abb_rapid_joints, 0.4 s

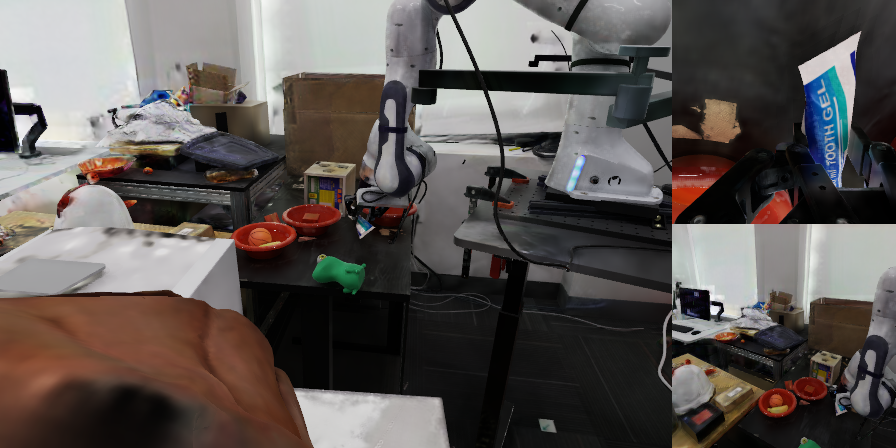R joints 22 62 -10 -123 26 202 44, 531 7 42, 31 -19 -93, 78 61 13, 34. Camera 5 1104 558, 45 -80 -39, -87 -49 0
MoveAbsJ [22.0,62.2,-9.7,-122.8,26.3,201.6,44.4], vmax, fine, tool0;
g_MoveTo 33.9;

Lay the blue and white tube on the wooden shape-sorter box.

MoveAbsJ [24.5,50.4,-12.1,-131.6,27.9,198.8,42.0], vmax, fine, tool0;
g_MoveTo 0.2;
